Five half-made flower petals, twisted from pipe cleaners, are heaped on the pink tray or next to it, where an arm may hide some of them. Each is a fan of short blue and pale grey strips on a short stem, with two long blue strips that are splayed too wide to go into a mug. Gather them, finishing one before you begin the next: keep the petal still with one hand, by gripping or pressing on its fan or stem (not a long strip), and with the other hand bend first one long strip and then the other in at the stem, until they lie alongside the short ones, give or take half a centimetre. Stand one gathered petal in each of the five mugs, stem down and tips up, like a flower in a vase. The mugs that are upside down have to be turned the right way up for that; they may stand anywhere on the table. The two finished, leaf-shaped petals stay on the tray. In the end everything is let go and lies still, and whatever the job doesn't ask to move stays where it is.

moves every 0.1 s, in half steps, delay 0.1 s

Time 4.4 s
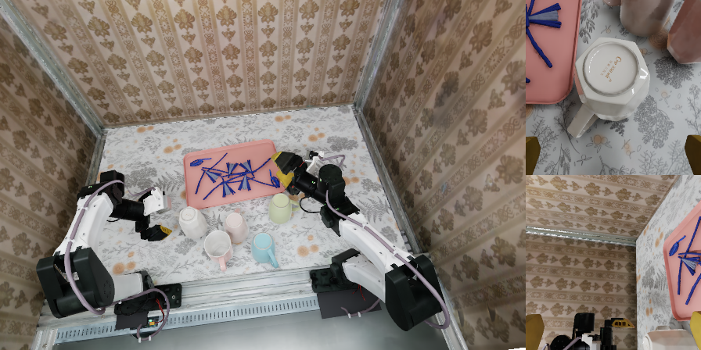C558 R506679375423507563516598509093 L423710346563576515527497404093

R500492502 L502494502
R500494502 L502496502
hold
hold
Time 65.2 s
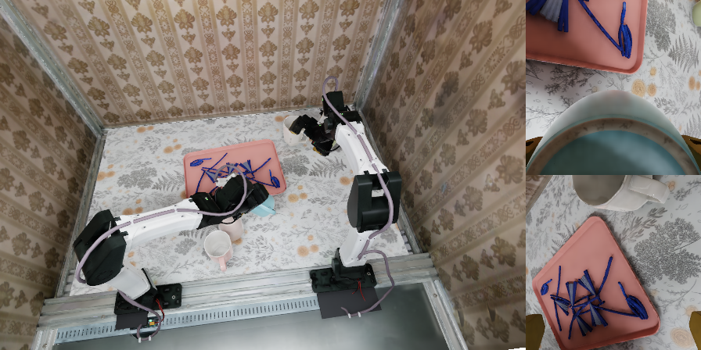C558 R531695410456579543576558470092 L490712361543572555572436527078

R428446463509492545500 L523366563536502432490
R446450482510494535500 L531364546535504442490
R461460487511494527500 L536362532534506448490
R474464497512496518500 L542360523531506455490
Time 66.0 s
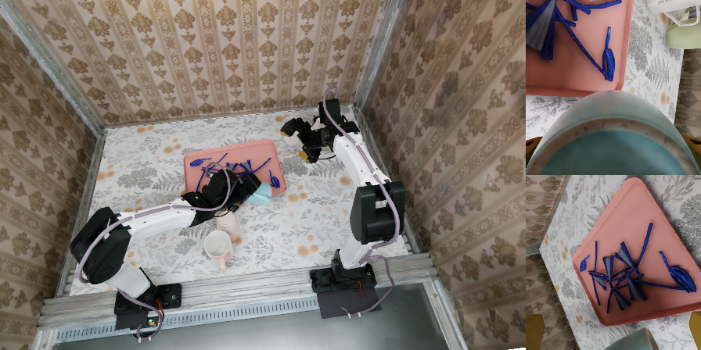C558 R520691403440568542560573468092 L487713370552561560558423527078

R482468496513494512500 L540362519533506458490
R485472494511494511500 L538366517531506457490
R461462475509492525500 L526358535537504446490
R440454461508492539500 L512352556540500434490
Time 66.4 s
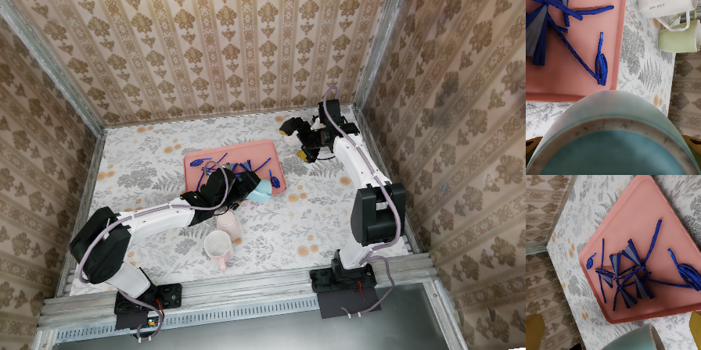C558 R518689403437565542558576470092 L488710371555557561554420525078

R445460467506494535500 L506368555537498442490
R441456469504494539500 L489372557541498444490
R437454471503496545500 L484370552545500443490
R451464474502496536500 L492380537540502450490
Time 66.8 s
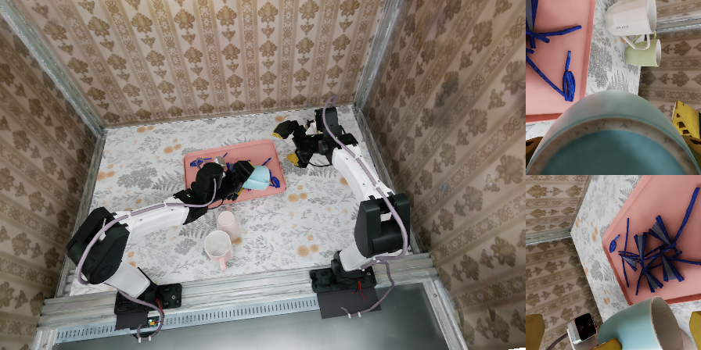C558 R510685397426553541545585471092 L485703379562541567538410520078

R449458474502496538500 L484372536544502451490
R452450480504498537500 L484366530546504453490
R451456474504498537500 L481368528548506453490
R466460484505498527500 L488382521543504461490
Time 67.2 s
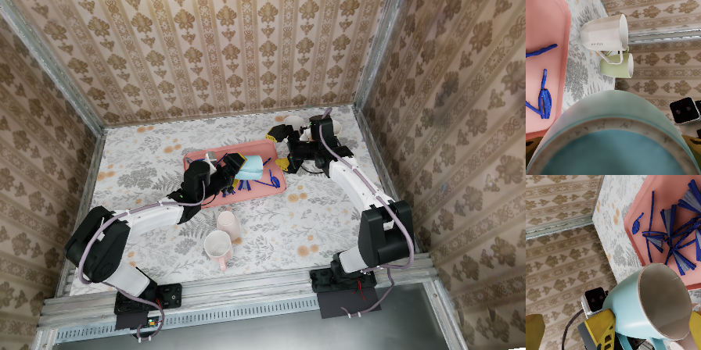C558 R502683391417541539530590469092 L481698384565526571524404513078

R473462491507500525500 L492386515540504464490
R477464493507500523500 L495394509538506468490
R475470487506498521500 L493400509538506470490
R477470489506498519500 L489408511535504472490
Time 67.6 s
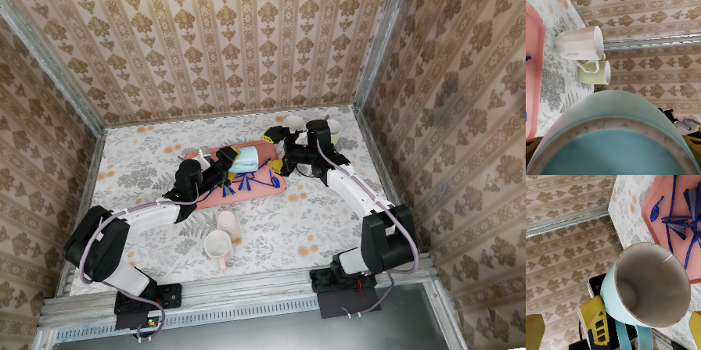C558 R498680389414532539520593468092 L478692387567514573514401506078

R481470492506498517500 L491412509533502474490
R485474494507498513500 L495422505531504477490
R487476494507500511500 L495426505531504479490
R487476492507500511500 L493430505529504479490
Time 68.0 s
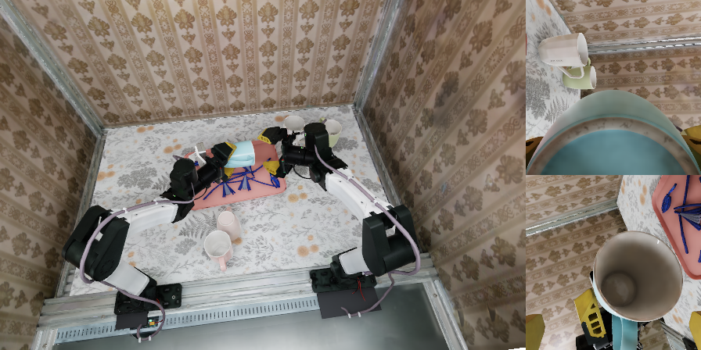C558 R495678387411526538514594468092 L476687389567506574508400501078

R487480490507500513500 L491430507529502479490
R491482495507500511500 L494434503528502481490
R494484499507500507500 L498436502526502483490
R498482504507502505500 L500438500526502485490
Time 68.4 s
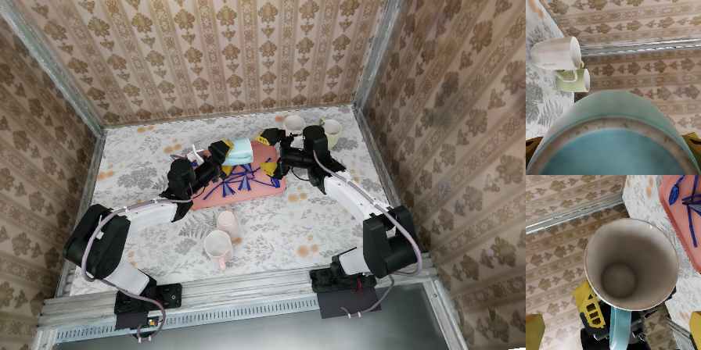C558 R494677386410523538510594468092 L475686390567502574505400498078

R498484502508500503500 L500440500524502487490
R498486502508500503500 L500442500524502487490
R498486502508500503500 L500444500524502487490
R498488502506500503500 L500446500523502489490
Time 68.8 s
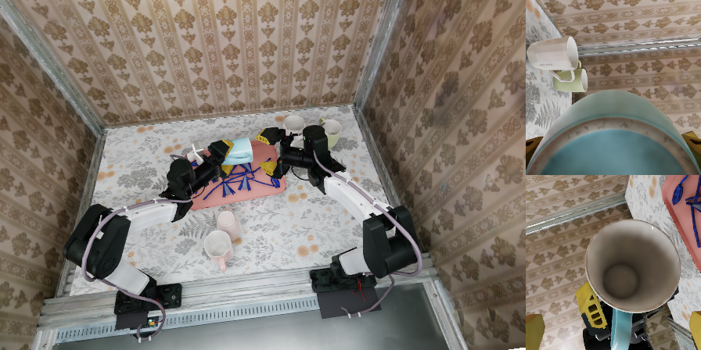C558 R494677386410521538509594469092 L475685390567501574504400497078

R500492500 L500450500521502488490
R500496500 L500454498517500490490
L500462498515500492490
L500470498511500495490
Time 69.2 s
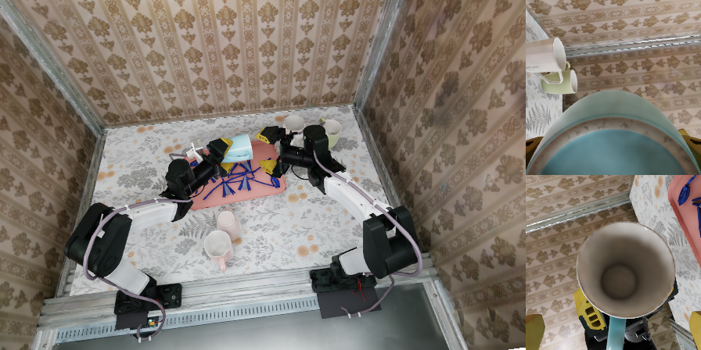C558 R493675386410519538508595471092 L475682390568494573501400491078

L500480500506500497490
L500490500
L500494500
L500496500
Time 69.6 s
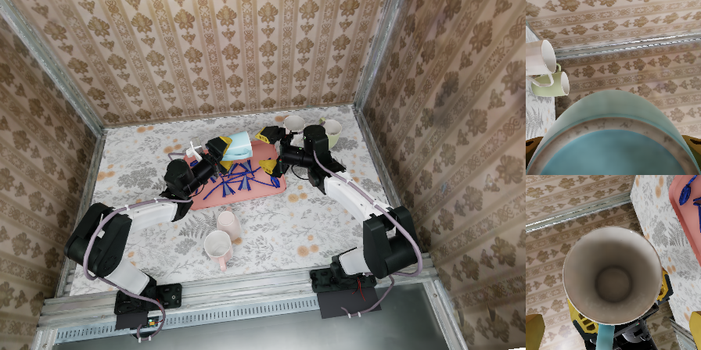C558 R493675386410519538508595471092 L475679390568490573499401488078

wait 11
R497492506502504496500
R493482511505506495500
R482480516505506495500
R475476523507506495500
R469480527509506495500
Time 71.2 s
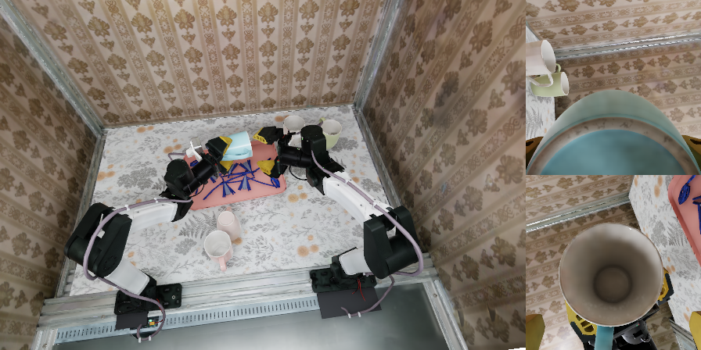C558 R491674386410520539509595471092 L475679390568490573499401488078

R464496532504504496500
R464512536502504496500
R461512540
R461500538504504498500 L500496500
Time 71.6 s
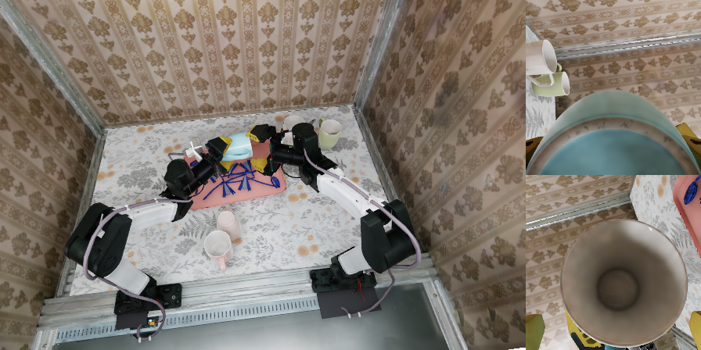C558 R486675387410522539511595471092 L475679390568491573499401488078

R464488536508504501500 L500496500
R472484533508504503500 L500496500
R476490531506504503500
R478494530
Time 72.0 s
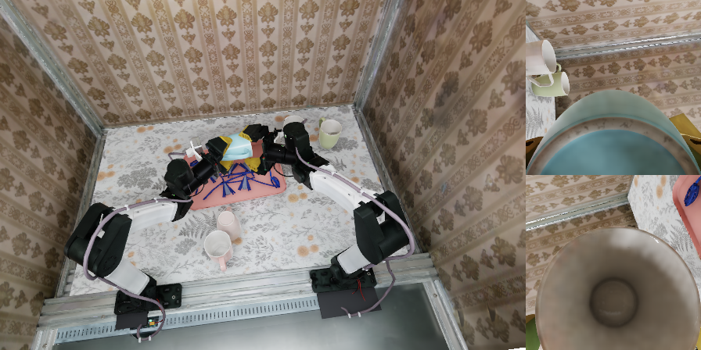C558 R481676389411522539512595472092 L475679390568491573499401488078

R477496527
R481492524
R485494522502502502500
R487498523
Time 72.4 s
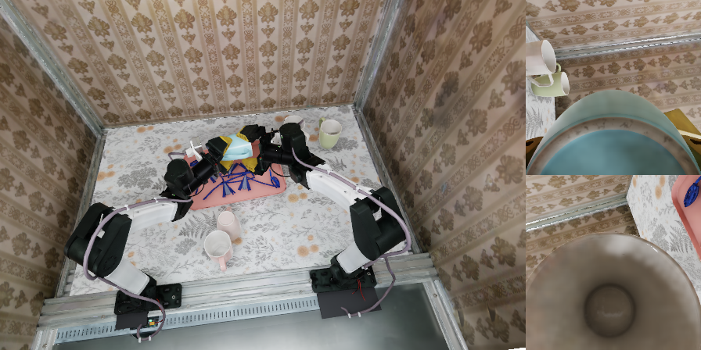C558 R479678390411523539512595471092 L475679390568491573499401488078

R488500521500502500500
R488500521
R490496519
R490496519
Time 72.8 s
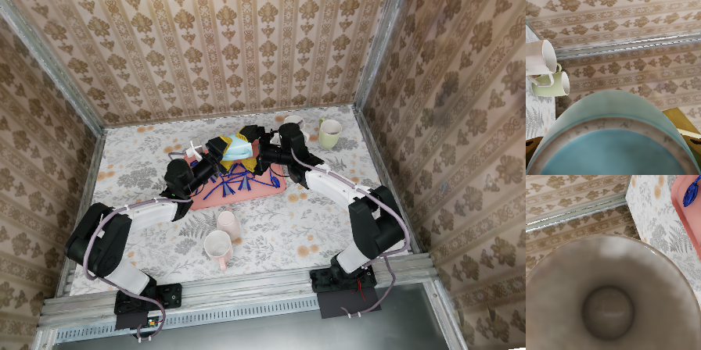C558 R479678390411523539512595471092 L475679390568491573499401488078

R492496519
R492496519
R494496515
R497498510
R499498506
